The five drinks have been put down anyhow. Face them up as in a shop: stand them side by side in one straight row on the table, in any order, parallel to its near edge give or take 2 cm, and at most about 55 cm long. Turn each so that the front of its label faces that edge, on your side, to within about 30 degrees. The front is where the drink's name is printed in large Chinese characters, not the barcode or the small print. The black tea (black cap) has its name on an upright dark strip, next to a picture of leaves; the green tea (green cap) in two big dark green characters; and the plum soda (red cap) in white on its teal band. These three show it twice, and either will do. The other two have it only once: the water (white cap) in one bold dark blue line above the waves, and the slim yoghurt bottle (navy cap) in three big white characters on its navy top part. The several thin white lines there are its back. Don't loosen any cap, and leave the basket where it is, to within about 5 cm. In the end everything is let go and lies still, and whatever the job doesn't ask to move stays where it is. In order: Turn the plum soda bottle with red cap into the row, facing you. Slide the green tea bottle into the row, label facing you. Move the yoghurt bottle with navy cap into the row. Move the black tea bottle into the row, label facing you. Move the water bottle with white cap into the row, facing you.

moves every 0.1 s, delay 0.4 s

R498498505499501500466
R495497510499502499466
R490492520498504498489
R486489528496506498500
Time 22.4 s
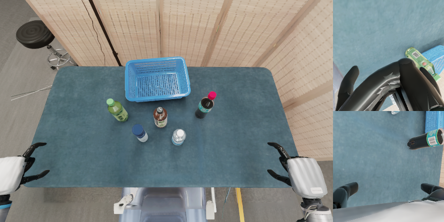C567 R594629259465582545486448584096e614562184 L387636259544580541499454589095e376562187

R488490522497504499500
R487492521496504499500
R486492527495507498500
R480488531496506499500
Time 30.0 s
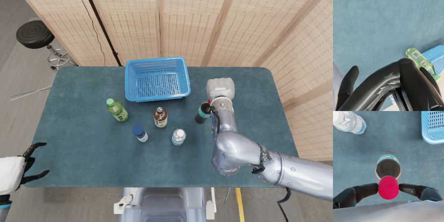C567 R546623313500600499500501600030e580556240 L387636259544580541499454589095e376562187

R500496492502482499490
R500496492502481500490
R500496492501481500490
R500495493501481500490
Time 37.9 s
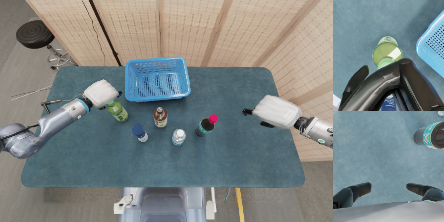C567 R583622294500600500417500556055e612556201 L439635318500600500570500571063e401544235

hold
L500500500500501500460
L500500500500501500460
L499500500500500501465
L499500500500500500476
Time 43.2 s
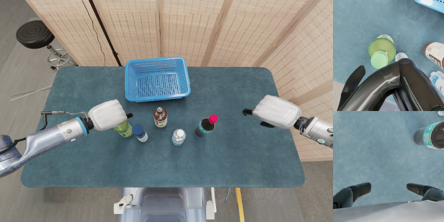C567 R583622294500600500417500556055e612556201 L454630295499600501591500542074e399536230

L512506495498495498500
L508507497499496499500
L507507497500497499500
L507505498
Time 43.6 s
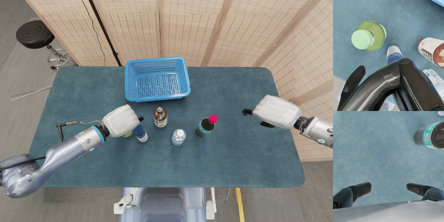C567 R583622294500600500417500556055e612556201 L464632291498600501586501552074e400538232

L505504498500498500500
L504504498
L504505498499498500500
L504504499
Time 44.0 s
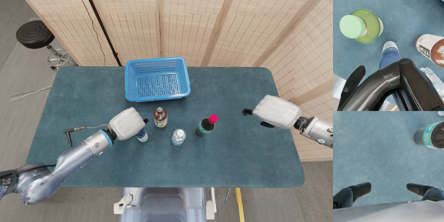C567 R583622294500600500417500556055e612556201 L468634289500600500583500555074e404540236

L504503499
hold
hold
hold
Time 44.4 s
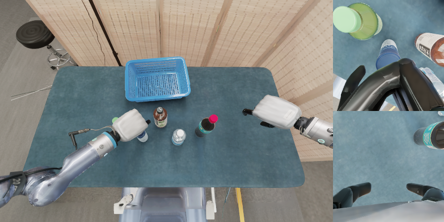C567 R583622294500600500417500556055e612556201 L470636288500600500582501557074e406541238

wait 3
L499504500
L498509501
L497512501
L498510501
L499508501
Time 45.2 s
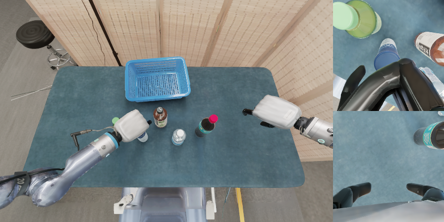C567 R583622294500600500417500556055e612556201 L471637288500600500582500557074e407542239

L498507501
L498508501
L498508501
L499507501
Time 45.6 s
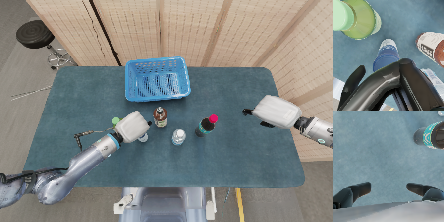C567 R583622294500600500417500556055e612556201 L470641288500600499582501557074e407546240

L499504500
L498502500
L498501501
hold
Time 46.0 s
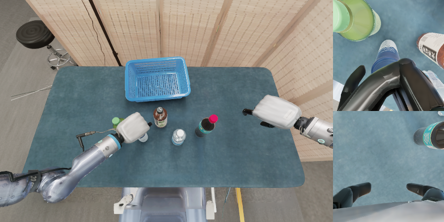C567 R583622294500600500417500556055e612556201 L470644288500600500582501557074e407549241

hold
hold
hold
hold
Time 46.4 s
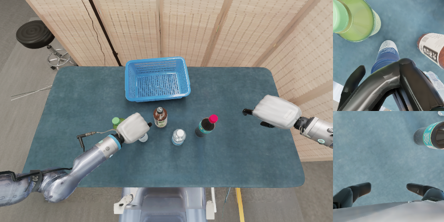C567 R583622294500600500417500556055e612556201 L470644288500600500582500557075e407549241

hold
L500500500500499500460
L500500500500499500460
L501499500500500499460
L501499500500500500460
L500499501501500500460
L500499500501500500460
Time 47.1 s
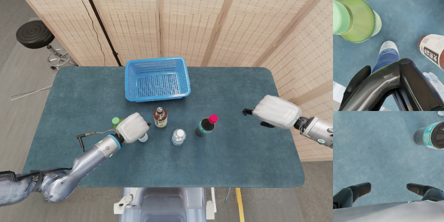C567 R583622294500600500417500556055e612556201 L470645289500600500581501558050e407550241

L500496500
L500493500
L501489504500503500490
L502487505500505500490
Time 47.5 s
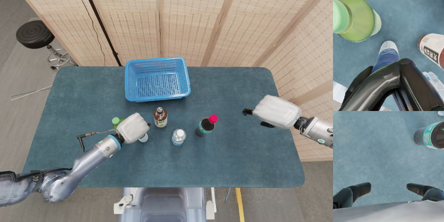C567 R583622294500600500417500556055e612556201 L470645288500600500582500558044e407549241

L503489508502509500490
L504494509501511500490
L502498511502514502490
L503498512502517502490
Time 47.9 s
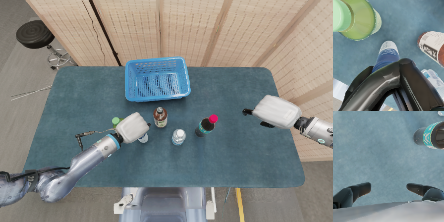C567 R583622294500600500417500556056e612556201 L470642288500600498583501556044e406547240

L502499511502517502490
L502501511504518503490
L505503508504515501490
L506504505503512501490
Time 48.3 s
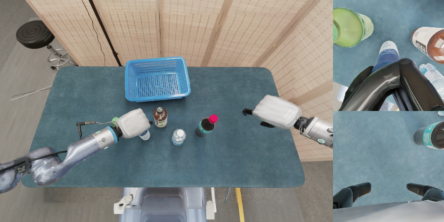C567 R583622294500600500417500556056e612556201 L473640291502600497591499542044e403547238

L504503502501507500490
L502502502501503500490
L502504500
L502506500500502500490
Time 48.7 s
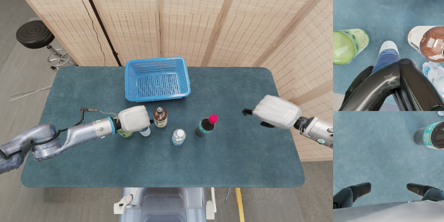C567 R583622294500600500417500556056e612556201 L473641295500600499597500524044e406548240

L501506501
L501506501
L502502500
hold
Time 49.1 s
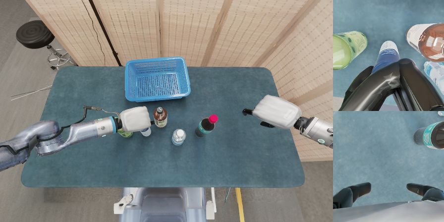C567 R583622294500600500417500556056e612556201 L474643296500600499598501518044e408549242

hold
hold
L500500500500500499540
L500500500500500499540
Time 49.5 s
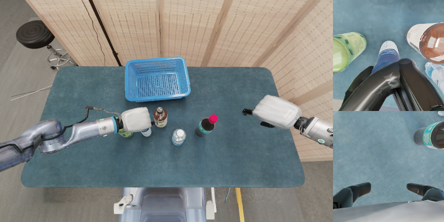C567 R583622294500600500417500556056e612556201 L474645296499600500598501517044e409551243

L500500501500500500530
L500501500500500501508
hold
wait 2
L500495500
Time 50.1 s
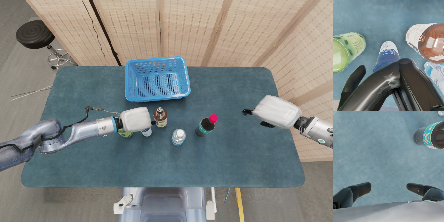C567 R583622294500600500417500556056e612556201 L474645296500600500599500517074e409551242

L500490500
L501482502
L503477503500501500500
L512474509500503500500
L521474514501506500500
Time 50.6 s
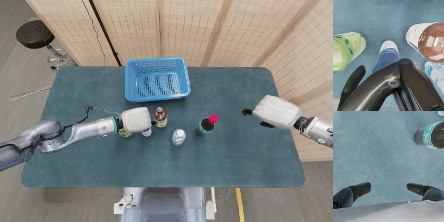C567 R583622294500600500417500556056e612556201 L474644296500600500599500517075e409550242

L525480518502507500500
L523490516501506501500
L520497511500506501500
L515497508501505500500
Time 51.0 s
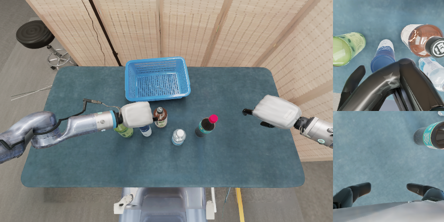C567 R583622294500600500417500556056e612556201 L478634298500600499599500515075e413544243

L512499506501504500500
L511501505
L509501504500502500500
L507501503500502500500
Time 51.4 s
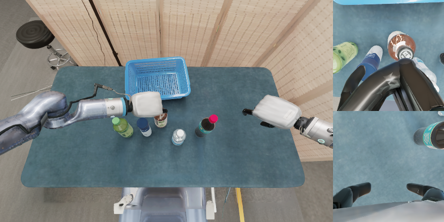C567 R583622294500600500417500556056e612556201 L486630305500600500600500507075e421544246

L506501503500502501500
L506501502
L506501503500502500500
L506501503
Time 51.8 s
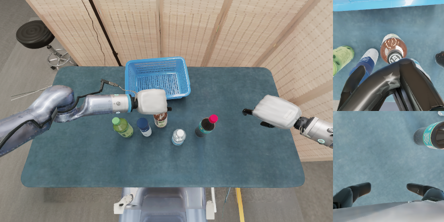C567 R583622294500600500417500556056e612556201 L490629307500600500600500504075e425546248

L504501501
L502501500
hold
hold
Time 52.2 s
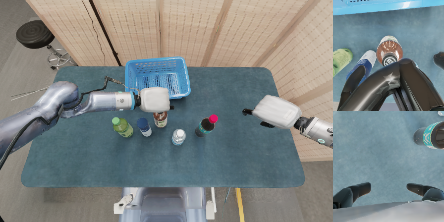C567 R583622294500600500417500556056e612556201 L493629309500600500600500502075e428548249

hold
L500505499500501500484
L499510499500501500484
L498513499500500500493
